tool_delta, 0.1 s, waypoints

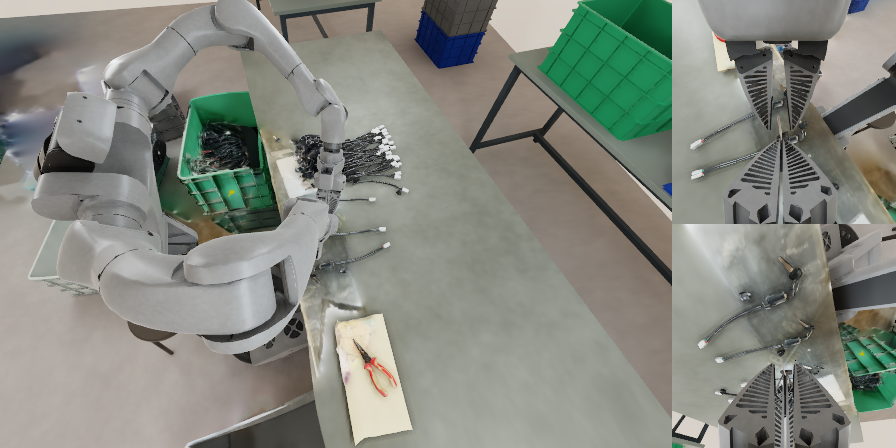R -31 826 477, 7 89 46, -99 0 16, 31. L -26 834 519, -8 88 -46, -99 0 16, 0. Camera 949, 1 86 51, 100 -1 0

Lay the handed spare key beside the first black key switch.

R497499500500500500501 L500501500500500500499
